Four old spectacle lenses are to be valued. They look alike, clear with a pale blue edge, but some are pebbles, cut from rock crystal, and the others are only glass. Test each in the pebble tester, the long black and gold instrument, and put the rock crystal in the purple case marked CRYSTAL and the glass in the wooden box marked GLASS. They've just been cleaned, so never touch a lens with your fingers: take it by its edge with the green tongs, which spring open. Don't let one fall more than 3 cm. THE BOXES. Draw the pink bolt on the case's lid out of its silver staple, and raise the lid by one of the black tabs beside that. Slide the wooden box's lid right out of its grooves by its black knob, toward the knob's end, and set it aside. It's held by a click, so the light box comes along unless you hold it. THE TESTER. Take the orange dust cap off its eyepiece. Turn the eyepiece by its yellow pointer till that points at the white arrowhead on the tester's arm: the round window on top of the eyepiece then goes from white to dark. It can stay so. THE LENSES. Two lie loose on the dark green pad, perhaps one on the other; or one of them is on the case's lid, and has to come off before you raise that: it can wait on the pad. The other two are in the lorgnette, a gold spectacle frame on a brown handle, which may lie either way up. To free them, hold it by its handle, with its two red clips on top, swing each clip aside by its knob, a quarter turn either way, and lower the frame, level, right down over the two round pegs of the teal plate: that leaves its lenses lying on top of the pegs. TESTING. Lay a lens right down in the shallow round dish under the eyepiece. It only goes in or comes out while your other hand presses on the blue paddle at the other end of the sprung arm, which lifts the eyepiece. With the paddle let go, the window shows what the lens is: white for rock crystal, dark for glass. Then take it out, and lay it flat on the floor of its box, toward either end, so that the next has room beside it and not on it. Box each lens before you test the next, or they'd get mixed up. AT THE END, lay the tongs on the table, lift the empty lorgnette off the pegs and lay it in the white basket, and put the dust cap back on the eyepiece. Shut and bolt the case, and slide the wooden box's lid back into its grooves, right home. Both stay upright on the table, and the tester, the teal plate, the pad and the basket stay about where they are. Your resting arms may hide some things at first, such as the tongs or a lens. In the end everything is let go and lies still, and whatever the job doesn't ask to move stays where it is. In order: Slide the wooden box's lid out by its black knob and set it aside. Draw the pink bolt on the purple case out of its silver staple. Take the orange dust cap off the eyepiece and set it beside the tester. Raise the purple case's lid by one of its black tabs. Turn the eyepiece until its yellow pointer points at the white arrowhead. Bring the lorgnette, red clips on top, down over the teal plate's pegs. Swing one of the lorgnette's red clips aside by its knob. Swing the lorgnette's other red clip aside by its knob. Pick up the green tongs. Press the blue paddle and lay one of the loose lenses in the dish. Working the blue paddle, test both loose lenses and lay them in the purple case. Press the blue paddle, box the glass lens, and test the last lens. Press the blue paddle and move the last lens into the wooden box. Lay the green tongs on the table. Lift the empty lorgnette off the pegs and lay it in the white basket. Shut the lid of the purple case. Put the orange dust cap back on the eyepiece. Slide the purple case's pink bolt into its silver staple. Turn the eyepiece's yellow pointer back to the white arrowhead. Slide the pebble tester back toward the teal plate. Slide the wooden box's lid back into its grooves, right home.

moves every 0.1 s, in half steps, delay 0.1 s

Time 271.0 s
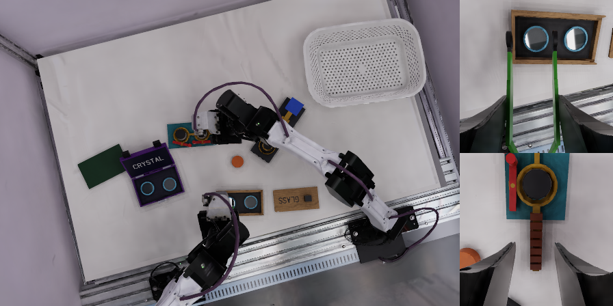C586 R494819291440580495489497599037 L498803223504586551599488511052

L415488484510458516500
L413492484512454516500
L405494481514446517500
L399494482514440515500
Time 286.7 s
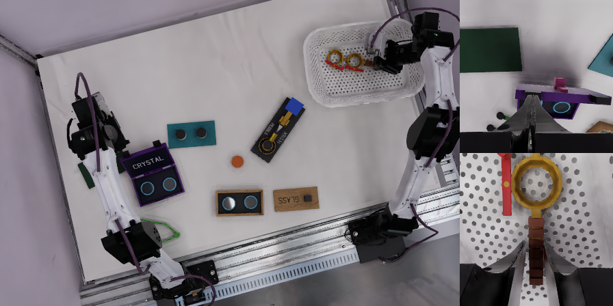C586 R610825344441580510516500599015 L426800276492598518589499546000

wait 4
R499496502
R501496502
R501496502
R501496502
R501496502
R501496502
R501496502
R501496502
R501496502
R501496502
R501496502
R501496502501500498522 L503522505
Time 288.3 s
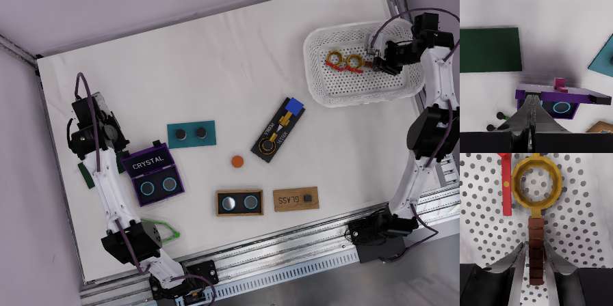C586 R610826344441580509516501599015 L426800276492598518589499546000

R501496502501502498522 L506542508
R501496502501500498519 L508562509
R501496504 L510574503
R500482506504500499500 L510552488
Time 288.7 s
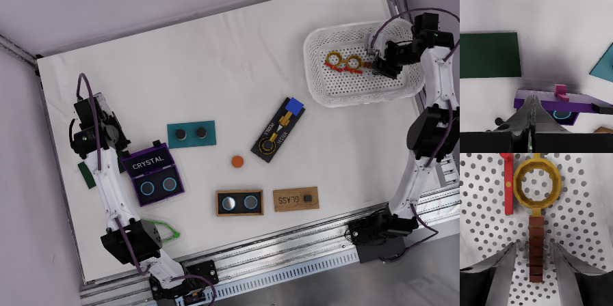C586 R610825344441580509516501599035 L426806277492598517589499546000

R501470509507502498500 L512528474
R500466506509502499500 L519498451
R500456506511502497500 L527478431
R495434503515500498500 L536476417
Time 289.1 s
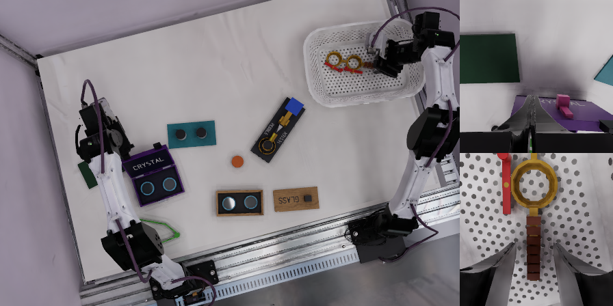C586 R610824344441580510516500599035 L427808274491597520589499546000

R491420495516500496500 L536482411493500496500
R475416480511496497500 L535498414489498495500
R460418467506492495500 L531510418487498494500
R452434460502490494500 L527516427487498494500
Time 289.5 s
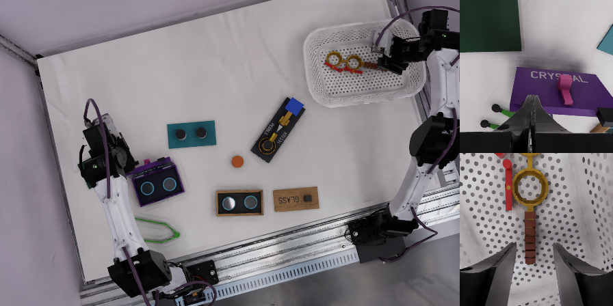C586 R610812345442580516516491598035 L431801263490597522589499546000

R440446450495488494500 L525524430487498494500
R435452445494486492500 L522528434489496495500
R437452441492486491500 L525532432489496495500
R456466451492490491500 L518528449491496495500
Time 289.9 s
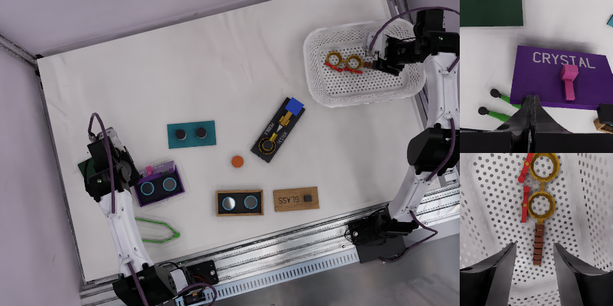C586 R601802340442580514509489599035 L435802254491598520588499547000

R455468449492490491506 L516532455490496497500
R451468447494488492506 L515540457490496497500
R441462440495484490500 L518550447490496497500
R454468451497488491500 L515544457491498495500
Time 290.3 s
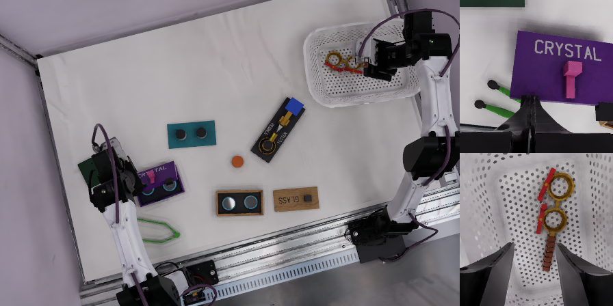C586 R593796333443582508501491600040 L438805247491598518588499548000

R447470446497486491500 L511542464492496498500
R448476444497486491500 L509544471494496498500
R442478438495482490500 L513556464492498498500
R455484449495488490500 L510548467492498498500
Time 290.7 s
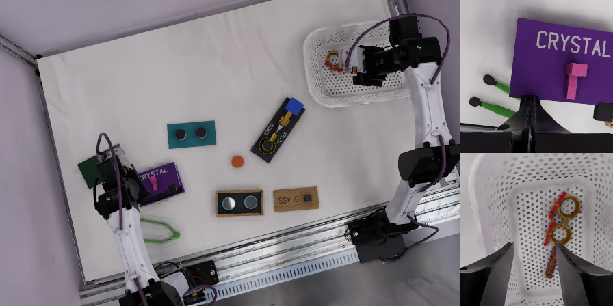C586 R584791328444583504493490599040 L439808243491598518587499549000

R447486446497484491500 L508542475492498498500
R445488446497484491500 L503540482494498498500
R439486440497480489500 L504544480494498498500
R457490449497486491500 L506540479494498498500
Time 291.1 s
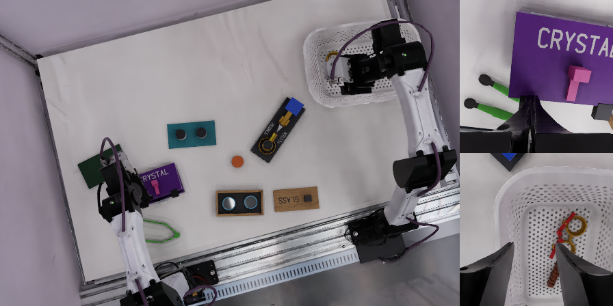C586 R574787320446584497481491598040 L440813240492598517587499550000

R450494445497484491506 L506536481494498498500
R450496445499484491506 L505534485
R441496440499480489500 L505536485494498498500
R454500451499484489500 L505534483492498498500
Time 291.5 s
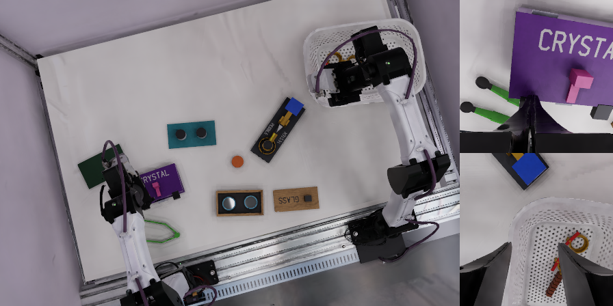C586 R566786314448585492473492596046 L440816239491598517587499550000

R449504449499482489508 L505534483492498498500
R449506449501482490508 L505534483492498498500
R442506443501480490506 L506538481492498498500
R456506453503484490500 L506534481492498498500
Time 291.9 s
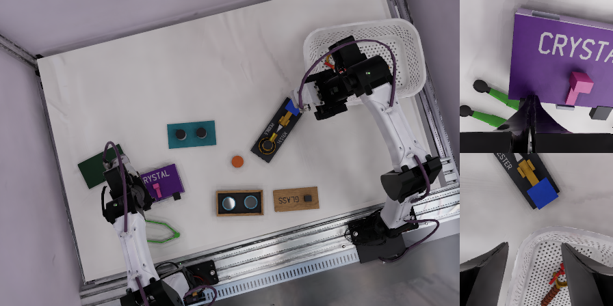C586 R555786306452587486460493591053 L441818239491598518587499550000

R451510449503484490500 L503530482492498498500
R452516452503484490500 L503524484492498498500
R443520447503482490500 L503522484492498498500
R454518459502486492500 L505522483490498497500
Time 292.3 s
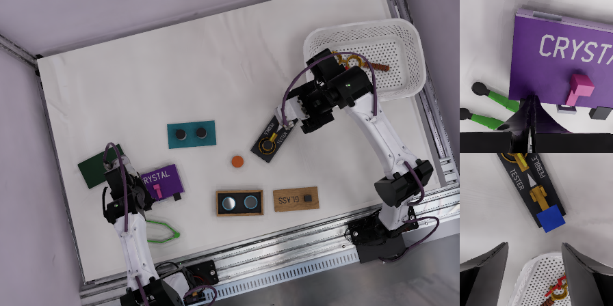C586 R548786298456588481452494587053 L440819239491598518586499550000

R448524459504484493500 L505522483490500497500
R447534461505484491500 L505520483490500497500
R440542457505482491500 L504518487492500498500
R452540466505486491500 L503514490494500498500
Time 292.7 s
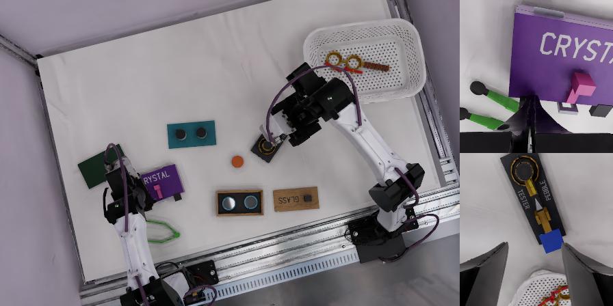C586 R538788290460589478441493581053 L441820237491598517586499550000

R448550465503486490500 L500500494500500500500
R447560469504486489500 L499490496503500503500
R440572465504484489500 L499480496509500505500
R450568472502488488500 L499480496509500505500
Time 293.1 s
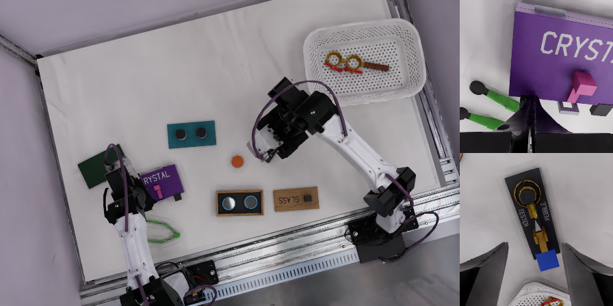C586 R531789284462589476435492575053 L441820237491598517586499550000

R447572467502488488500 L501472502511500505500
R449574470504488489500 L501468511513502506500
R441580467505486489500 L504466516513504506500
R455570478505490491500 L504470514511504505500
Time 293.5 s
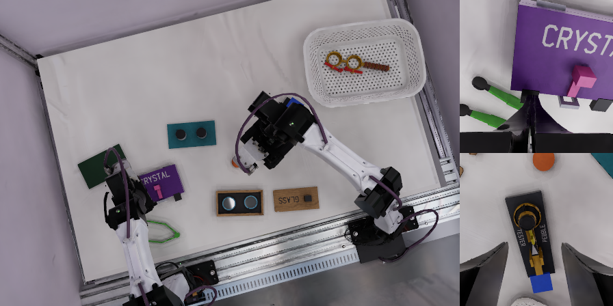C586 R523796278467591474428494569053 L441818237489597520586499551000

R452576473505490491500 L510474528507508504500
R454580473505490491500 L516478543503512503500
R450588472505490491500 L520478556501516502500
R461582478505492491500 L513478552502512501500
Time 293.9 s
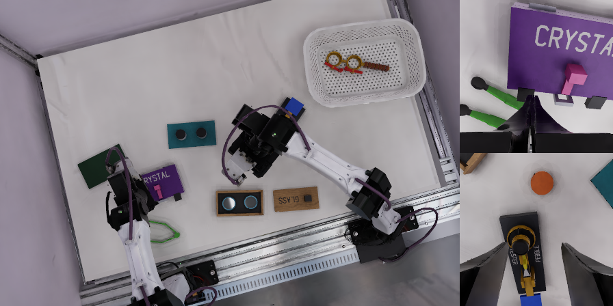C586 R515803272470591473423494563053 L443817240489597522588499547000

R465580477505494491500 L511478552502512501500
R472570483505496491500 L513478546500512500500
R473566485504496493500 L514478548500514500500
R476568489505496491500 L515480546500512500500
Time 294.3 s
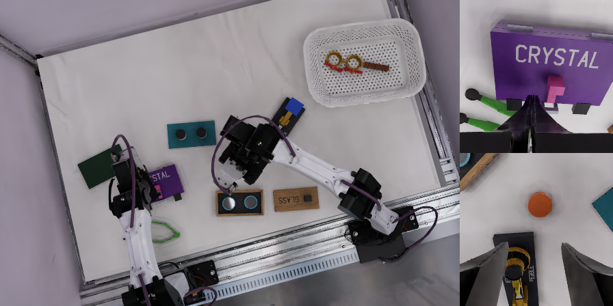C586 R510809269473592472420494560053 L444816245490597521590499543000

R480560490504498493500 L512482537500510500500
R484550491504498493500 L510482528502508501500
R484544491504498495500 L510482528502508501500
R487544494504498495500 L510480528502508501500
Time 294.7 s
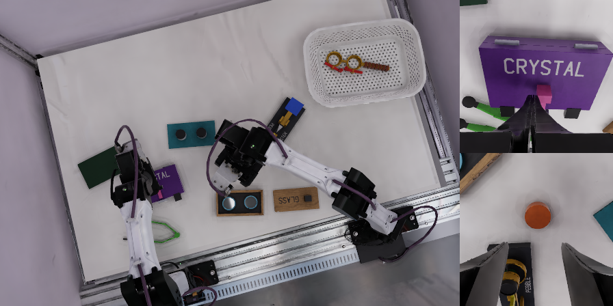C586 R508814267474593472419495558053 L445816249492598520592500540000

R487546494504498495500 L511480533502510501500
R486546491504498495500 L513482533502510499500
R486548490504498493500 L513482531502510499500
R490544493504500493500 L511482526502508499500
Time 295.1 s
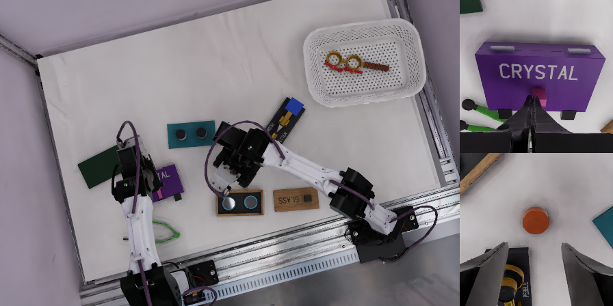C586 R507816267475593472418495557053 L446815251492598520592500538000

R493540496504500493500 L510482522502508499500
R494534498504502495500 L509482517502506499500
R496530499 L508484515502506499500
R496530499 L507484517504506499500
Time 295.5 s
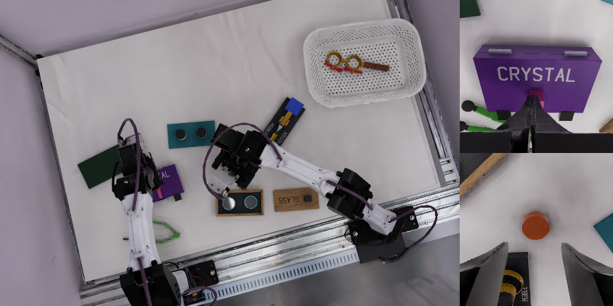C586 R506817266475593472418495557053 L446815252492598519593500538000

R497530497504500495500 L507484517504506499500
R499530496502500494500 L508486515504506499500
R501526496 L505490510
R504516499 L503496503
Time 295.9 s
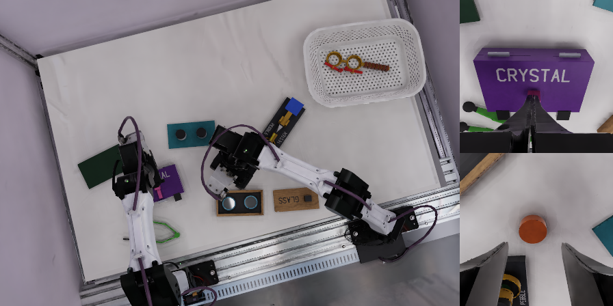C586 R505820266476593474418495557053 L446813254492597521593500536000

R504504501
R502496501
R500496500
R500494500
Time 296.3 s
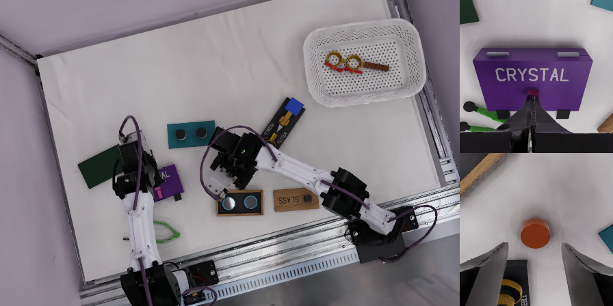C586 R505822266478594474418497557053 L447813254492598521594500535000

R500494500
R500494500
R500494500
R500494500
R501494498
R501494498
R501494498
R500496500
R500496500
R501496498
R499496498
R499496498
R500508500 L499514502498500499500
R499520502501500498500 L499526504494502498500
R499532502 L498534506492502498500
R495540503499498498500 L496536507492502500500
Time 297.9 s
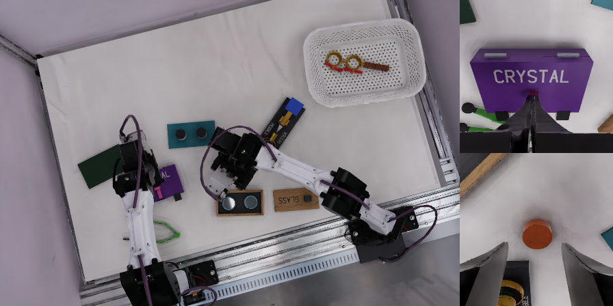C586 R506822265478594473418497557053 L447815254493598518594500535000

R496548507 L496522507
R497552510497500495500 L495508509
R498548508 L495498509
R497540503 L496496507
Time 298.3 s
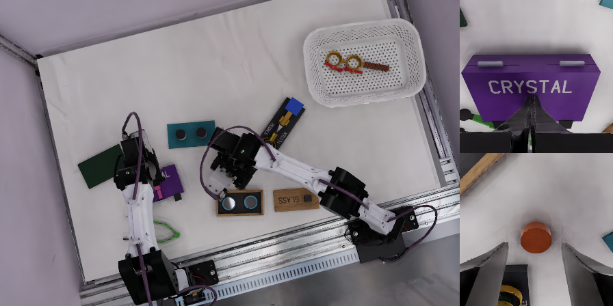C586 R506826266480594473418499557053 L447819254494599515594500535000

R496530505 L499498496500500500500
R494522505 L504498487494500498500
R494522505500498500473 L508500475490500497500
R494522505500498500473 L511500466485500495500
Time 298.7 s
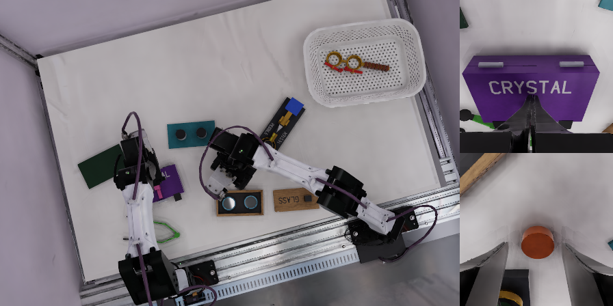C586 R506827266480594473418499557050 L447819254494599515594500534000

R496520505500498500480 L512500462485500495500
R496518505500498500492 L512500462485500495500
R497518503500498500492 L509500471489500496500
R497518503500498500492 L510500474489500496500
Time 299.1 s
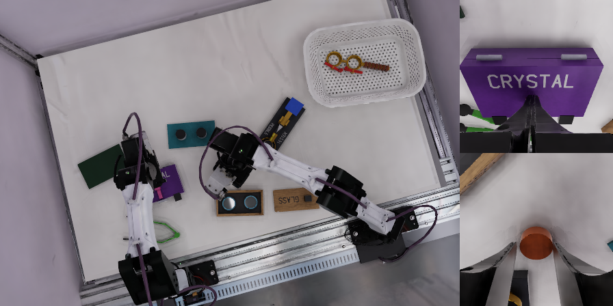C586 R506827266480594473418499557035 L448819252495599512594500534000

R494500506501498502490 L510500476489500496500
R489482507503498505490 L508500475490500497500
R489474507504500507490 L507500477490500497500
R489464507505500510490 L509502478490500497500
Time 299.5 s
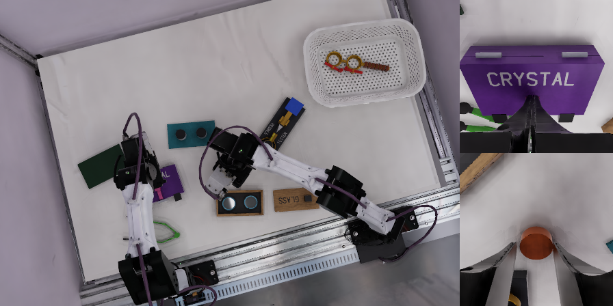C586 R505827266480594473418498557035 L448819251496599511594500534000

R499446510504502507490 L508502480492500498500
R507426512504502507490 L505502485494500498500
R522402517503506505490 L504502489
R532378524502508507490 L502502492
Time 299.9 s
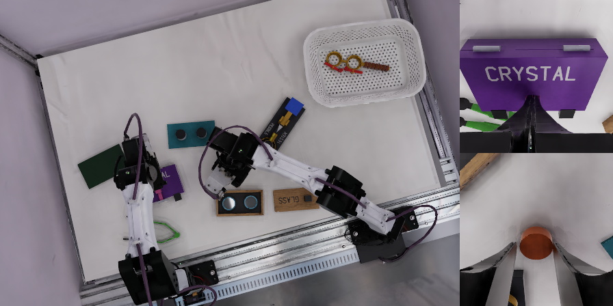C586 R505825266479594473418498556035 L448819249497600508594501534000

R537378524504508507490 L502502494
R550376528504512507490 L501502496
R561382527503512505490 L501502496
R553406518501510502490 L501502496
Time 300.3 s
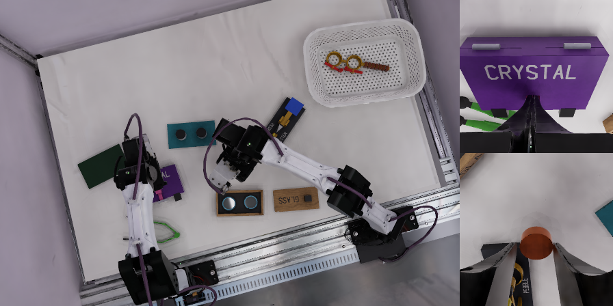C586 R509814271476594475420496560035 L448819249497600507594501534000

R563432521501512502490 L501502496
R564452522502514501490
R560462516501512502490
R549470519503510503490
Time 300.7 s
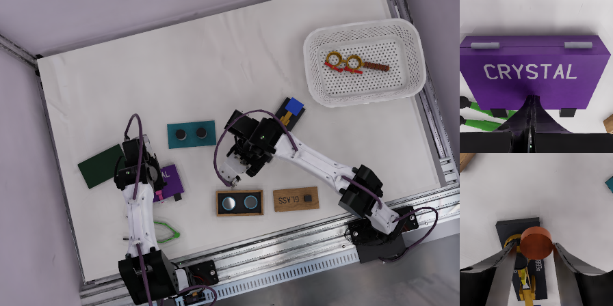C586 R518810274477594475424499565035 L449819249497600507594501534000

R536478517505510506490
R531484516505508506490
R527484515504506507490
R523480515506506508490
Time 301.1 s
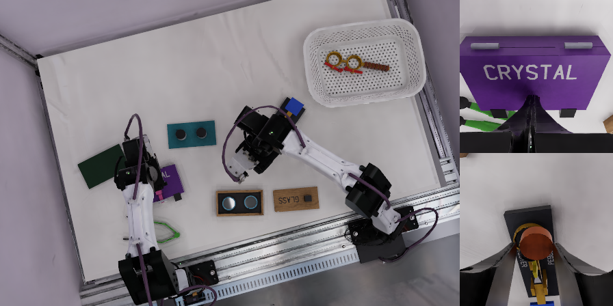C586 R522812275477594475426500567035 L449820249497600507594501534000

R519480512505506506490
R520484510503506503490
R520490510503506503490
R524494511503506503490
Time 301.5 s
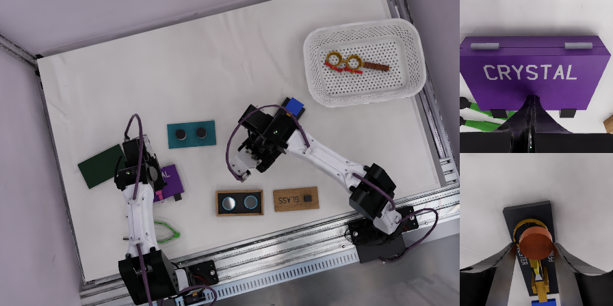C586 R523812276475594476427498568035 L449820249497600507594501534000

R526498512502506501490
R526498512502506499490
R524498511503506497490
R524498511503504497490
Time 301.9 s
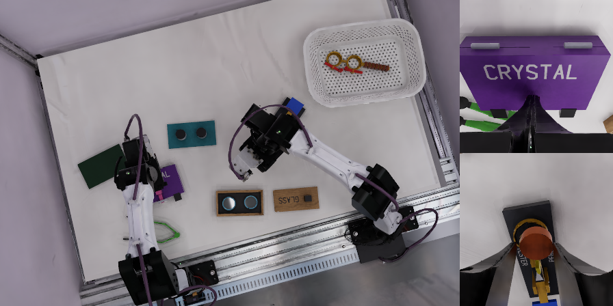C586 R524812276472593476428496569035 L449819249497600507594501534000

R524498511503504497490
R524498511503504497490
R524498511504504495490
R522500511504504495490
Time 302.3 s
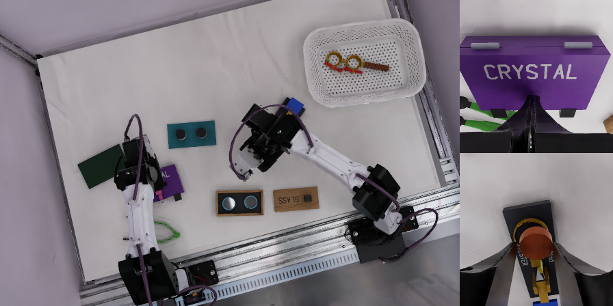C586 R524812277472593476428496569035 L449819249497600507594501534000

R518498510504502495490
R517498507
R513498506
R510498503
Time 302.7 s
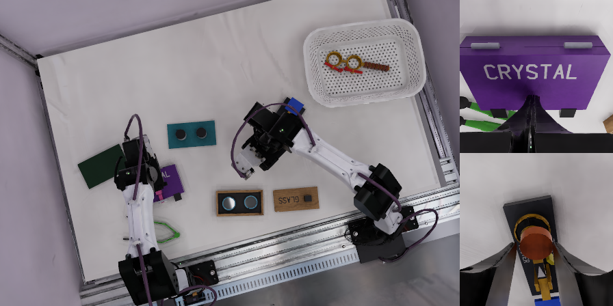C586 R526812278472593477429496570035 L449819249497600507594501534000

R504498499
hold
hold
hold
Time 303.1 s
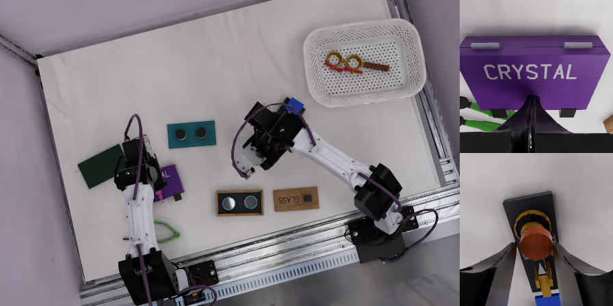C586 R526812278473594478429496570035 L449819249497600507594501534000

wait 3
R504500499
R510500501499500498490
R510500501
R506500500
R504500499
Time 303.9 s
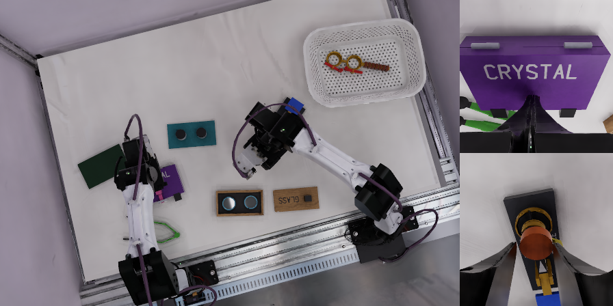C586 R527812278475594479428496570035 L449819249497600507594501534000

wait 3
R501504498
R501510498496502499490
R499514496
R498518493
R498516493
R498516493
R497514497
